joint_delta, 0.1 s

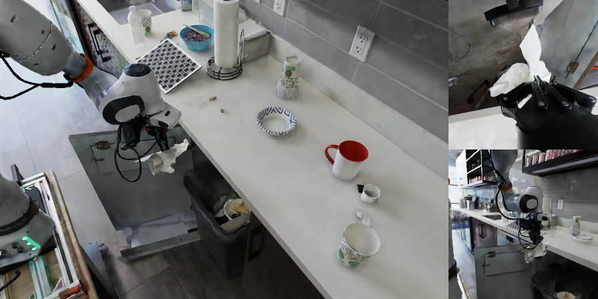R joints -1 4 2 -147 -1 158 15, 476 10 17, 10 -1 -100, 23 97 2, 7. Camera 249 -712 832, 37 56 -74, 84 -54 1

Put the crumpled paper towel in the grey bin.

R519665478504501686627493
